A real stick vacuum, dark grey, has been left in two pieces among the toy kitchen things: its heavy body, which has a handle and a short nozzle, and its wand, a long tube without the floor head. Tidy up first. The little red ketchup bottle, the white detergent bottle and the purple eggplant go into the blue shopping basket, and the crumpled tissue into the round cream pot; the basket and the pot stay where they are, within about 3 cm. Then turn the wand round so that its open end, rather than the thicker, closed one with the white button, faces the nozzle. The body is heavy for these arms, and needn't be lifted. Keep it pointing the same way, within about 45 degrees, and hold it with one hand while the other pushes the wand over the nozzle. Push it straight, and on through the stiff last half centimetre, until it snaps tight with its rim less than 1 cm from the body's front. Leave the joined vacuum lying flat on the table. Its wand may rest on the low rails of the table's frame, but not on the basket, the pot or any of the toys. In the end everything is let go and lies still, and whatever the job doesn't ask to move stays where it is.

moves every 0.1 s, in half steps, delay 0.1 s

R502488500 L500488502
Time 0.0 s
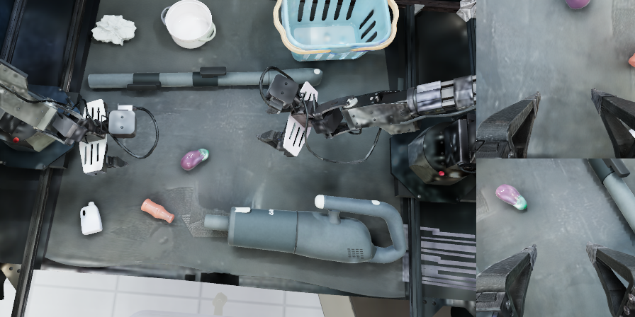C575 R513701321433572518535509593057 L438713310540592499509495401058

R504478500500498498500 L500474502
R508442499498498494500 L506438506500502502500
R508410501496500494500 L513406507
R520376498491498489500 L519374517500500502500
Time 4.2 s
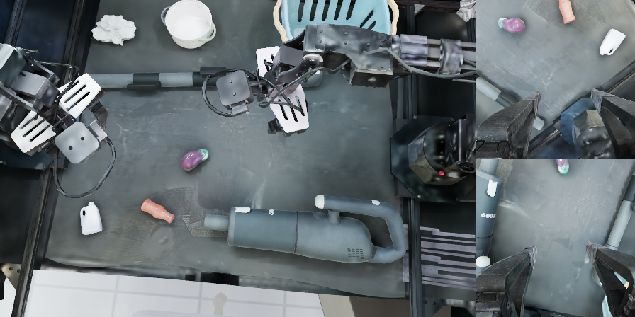C575 R510675314476597492469500595057 L433672301514598486425502434058

R393590470498472506500 L445620414504560506500
R399586472498474506500 L447618420504554506500
R405584471498476504500 L450616426504548506500
R418574474498480504500 L455606437504540506500
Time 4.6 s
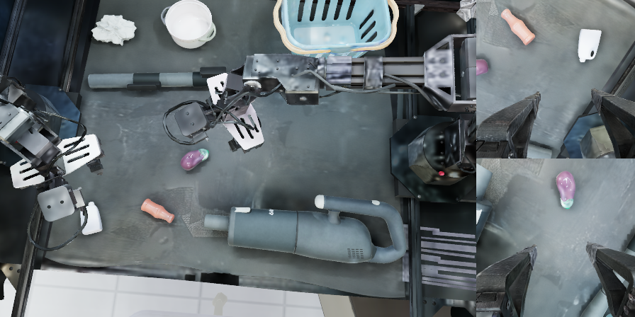C575 R489695310477596487452500588057 L424693285508598483406502467058

R428562476498484506500 L458596447504534506500
R442546479500488506500 L465580461504526506500
R452532482500490506500 L470568470504522506500
R467514483500490504500 L475550484504514504500
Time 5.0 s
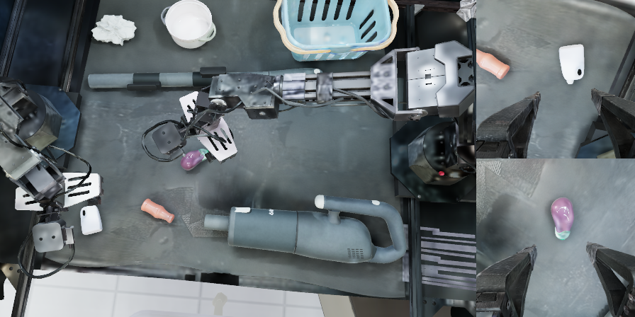C575 R479708308477596485445500584057 L420705276503599483401501484058

R477502486498492504500 L477538492504510504500
R487490487498496504500 L482524499504506504500
R493484489 L486518503504504504500
R495478488 L487514507
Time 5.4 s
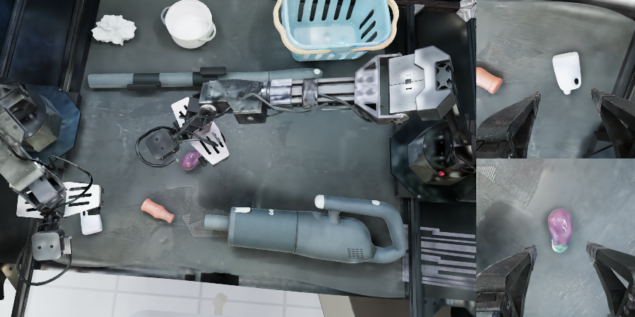C575 R477711308477596484444500583057 L419708274503599484401501488058

R495478488 L487514507
R497478492 L487512507
R497480492 L487512507
R498482494 L488510505
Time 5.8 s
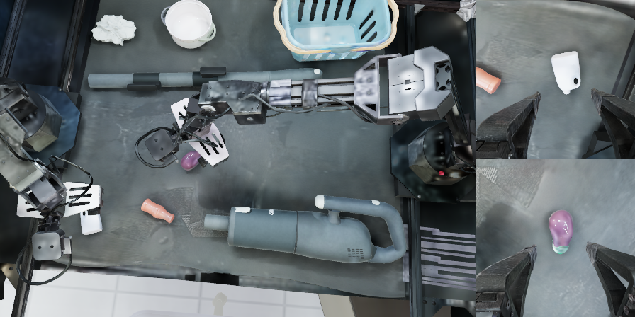C575 R476711307477596484443500582057 L418709274502599484401500488058

R498482496 L492506503
R498484498 L496504500
R500492500
hold
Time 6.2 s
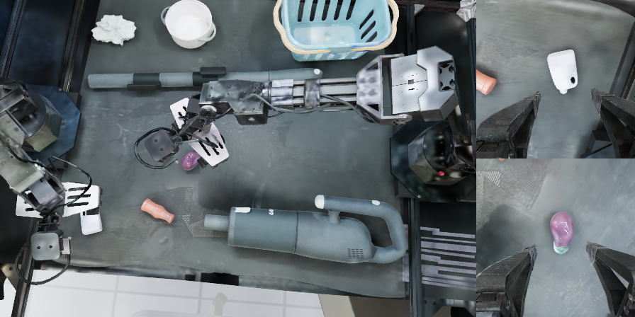C575 R476709306476596484443500582057 L417710275501599485401499489058

hold
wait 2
R498510500 L500508500500494500500
R494522500 L500518498500490500500
R488546497 L502536494498482500500
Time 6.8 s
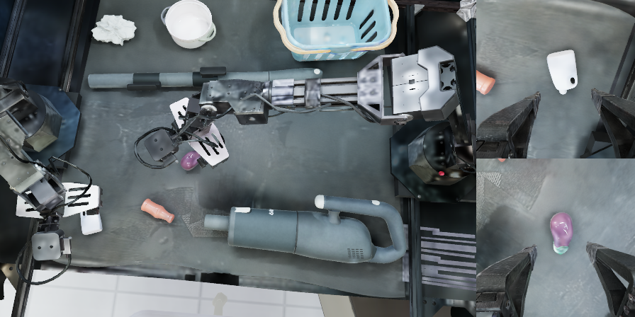C575 R476708306475596484443499582057 L417711275501599485401499487058

R484568495500502498500 L501550492498476500500
R485578491 L503554492500482500500
R485576489 L503554490500490498500
R489564491 L503544492
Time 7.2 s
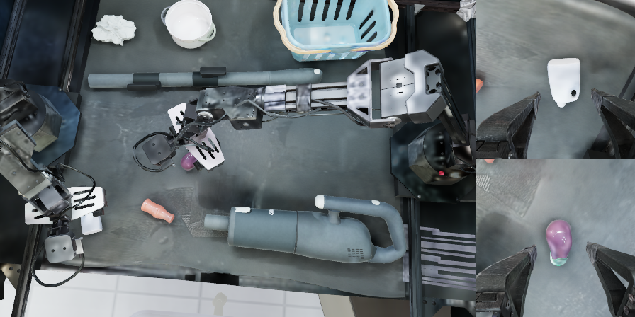C575 R473717306474595484444499583057 L417720273503599485403499475058

R491556491 L502536494
R496542494 L502524498
R496534494 L502516498
R500526496 L502508500
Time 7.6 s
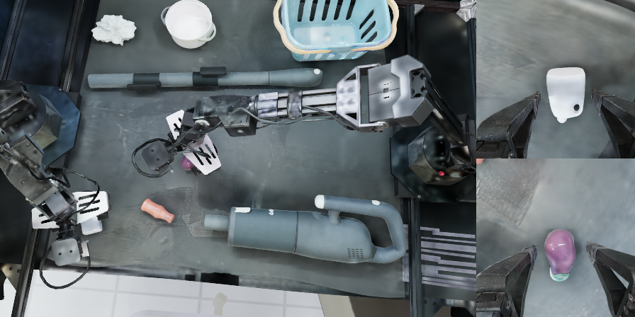C575 R471722305474595484444499583057 L418725272504599485403500475058

R502524496
R502522498
R502522498
R502520498
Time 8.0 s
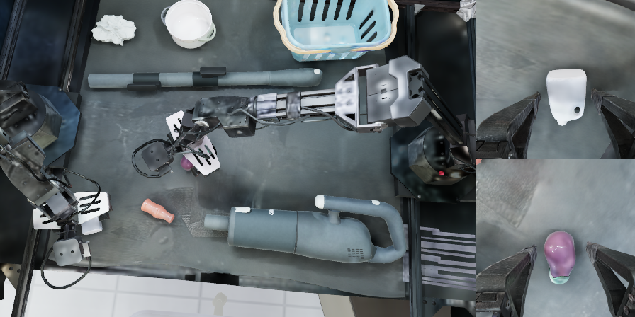C575 R471723305475595484444499583057 L418726272504599485403500475058

R502514498
R502508498500500500460 L500500500500500500460
R500502500500500500460 L500500500500500500460
R502502500500500500460 L500500500500500500460
